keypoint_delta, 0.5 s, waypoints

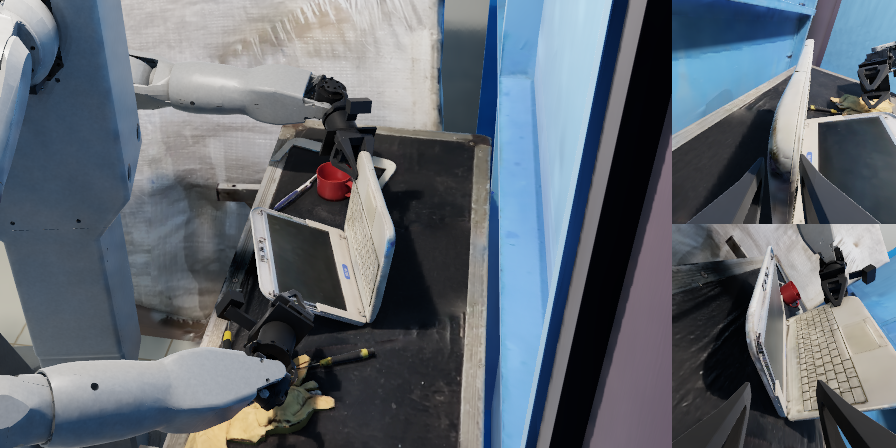R -79 1038 1110, 12 20 97, 57 -82 10, 50. L 49 988 1417, 30 21 -93, -93 -16 -34, 27. Camera 1139, 0 62 79, 100 0 0

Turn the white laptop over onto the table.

R501504527499503500504495500 L521502503494497499500507502
